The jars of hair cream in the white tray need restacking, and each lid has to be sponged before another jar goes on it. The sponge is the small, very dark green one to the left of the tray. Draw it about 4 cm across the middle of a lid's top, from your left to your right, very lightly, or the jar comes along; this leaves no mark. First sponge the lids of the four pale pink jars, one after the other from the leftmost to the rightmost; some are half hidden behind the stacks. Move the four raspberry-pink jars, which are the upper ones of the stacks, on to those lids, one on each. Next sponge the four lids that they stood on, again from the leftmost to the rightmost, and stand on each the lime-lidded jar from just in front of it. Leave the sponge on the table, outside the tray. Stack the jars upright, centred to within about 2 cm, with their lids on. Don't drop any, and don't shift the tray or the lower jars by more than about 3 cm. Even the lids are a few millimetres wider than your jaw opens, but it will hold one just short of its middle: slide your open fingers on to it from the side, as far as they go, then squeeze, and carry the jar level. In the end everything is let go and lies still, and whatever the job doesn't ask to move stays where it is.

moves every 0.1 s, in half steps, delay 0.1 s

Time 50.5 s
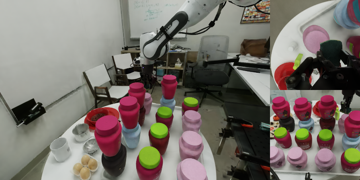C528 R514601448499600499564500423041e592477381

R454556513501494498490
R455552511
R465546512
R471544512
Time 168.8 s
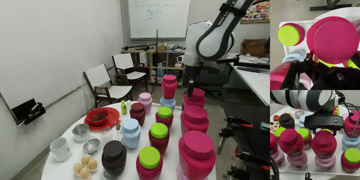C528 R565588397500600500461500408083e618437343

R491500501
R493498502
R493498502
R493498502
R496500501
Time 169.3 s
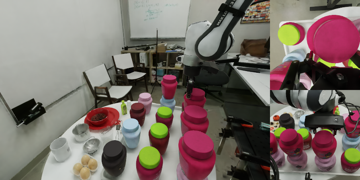C528 R564588397500600500461500408083e617437344

hold
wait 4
R496480499
R494462500
R494434500
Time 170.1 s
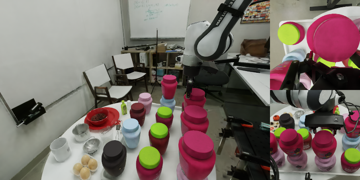C528 R563587397500600499461499408083e619436343

R497410501
R492418525
R486438550
R481462572504500499500
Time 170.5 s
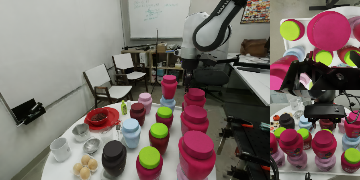C528 R559577400499600499461498408083e622435341

R479482586
R475494593
R473500598501496496500
R470504600
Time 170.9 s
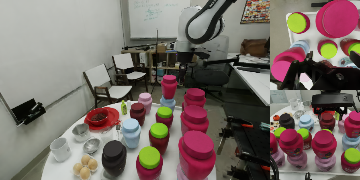C528 R554574411499600500463499407083e618437344

R470506602499496496500
R468506601
R467506603501496496500
R467506603501496498500
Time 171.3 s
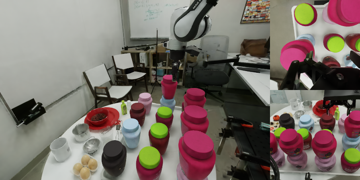C528 R549574422499600499464499407083e612440349

R467508603501496498500
R468510601501496498500
R470510595
R478510577
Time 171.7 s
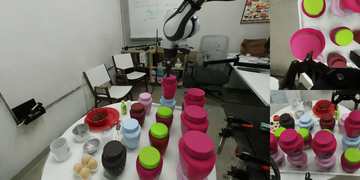C528 R544574434499600500466500406083e605445354

R481510567501498498500
R486508558
R487506553
R491506549
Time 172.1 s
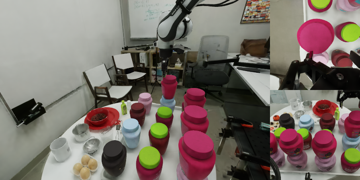C528 R540576441500600500467500406083e601450359

R492504544
R497504537
R498502533
R499502531
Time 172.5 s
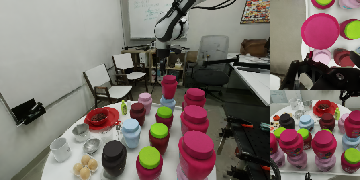C528 R538576445500600500467500405083e599453361

R499502531
R500502532
R502502526
R505502523
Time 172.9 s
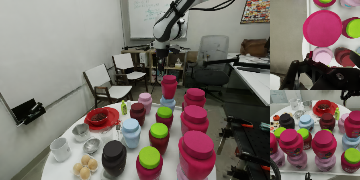C528 R537577447500600500468500405083e598454362

R507500519
R508498515
R508498515
R508498513
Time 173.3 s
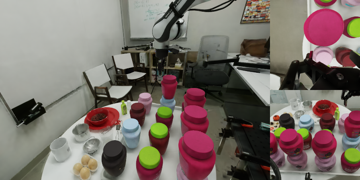C528 R537577448500600500467500405083e597454363

R508498513
R506500508
R503500505
hold
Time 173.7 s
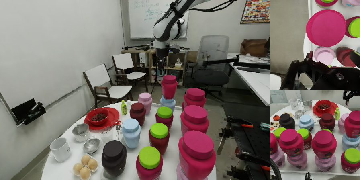C528 R538576449500600500467500406083e598455364

hold
hold
hold
hold
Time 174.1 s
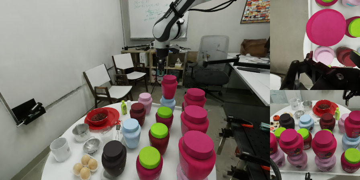C528 R538577449500600500467500406083e598455364

hold
R506524500501492498500
R511550497501488498500
R511570497501486498500
R508576501502486501500
R505568504503488503500
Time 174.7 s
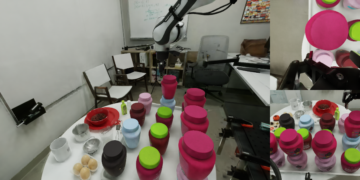C528 R539584448502600498473499404083e596457365

R505546504503492503500
R508526502503496503500
R513506500505500506500
R517496499505500506500
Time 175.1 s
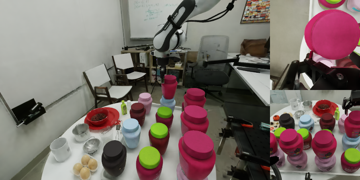C528 R541590449503600498476499403083e595460368

R520494496505500506500
R522492490505500506500
R518490489505500506500
R514486488503500505500
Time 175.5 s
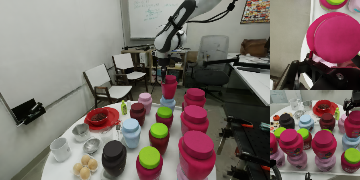C528 R543591449503600498476499403083e595460368

R512486489
R511486491503500505500
R512488489
R512488489
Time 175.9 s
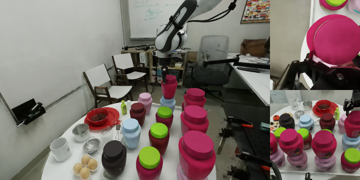C528 R544590449502600498476499403083e596459368

R512488489
R512488489
R514490490
R514490490503500505500
R514490490505500506500
R514490490505500506500
R514490490505500506500
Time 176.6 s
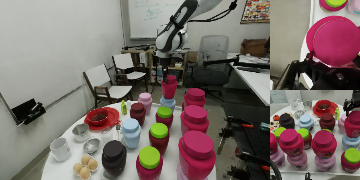C528 R544590448502600498476499403083e596459368

R514490490
R513488492
R513488492
R511488491
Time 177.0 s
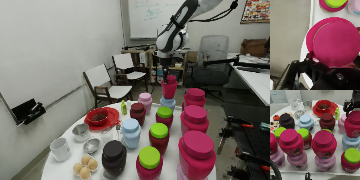C528 R545590448502600498476499403083e596458367

R511488493
R511490493
R511490493
R509490492
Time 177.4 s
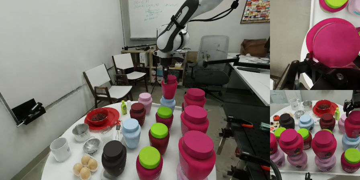C528 R545590448501600500476500403083e597458367

R507492492
R504494495
hold
hold
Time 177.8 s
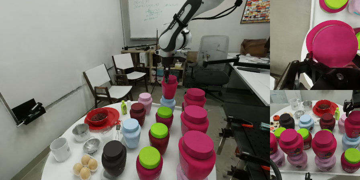C528 R546589447500600501476501403083e598456366

hold
hold
hold
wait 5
R500504500498500499460
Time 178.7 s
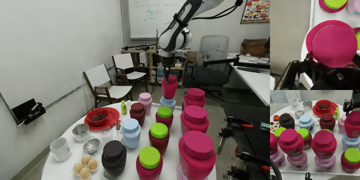C528 R546589447500600500476500403083e598456366

R500502500498500499460
R500504500499500497460
R502504501499500497460
R502504501499500497460
